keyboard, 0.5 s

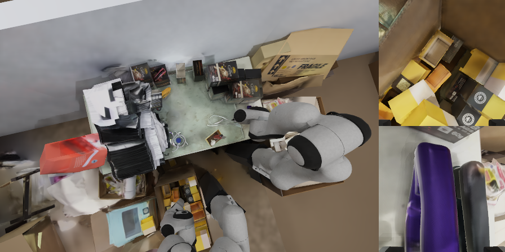R 424 1089 153, 54 84 7, 83 -55 10, 62. L -104 1159 -460, 0 100 -1, 64 0 77, 74. Camera 1137, 1 100 9, 100 -1 0

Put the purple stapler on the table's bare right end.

R> a20 r63 w4 L> x1
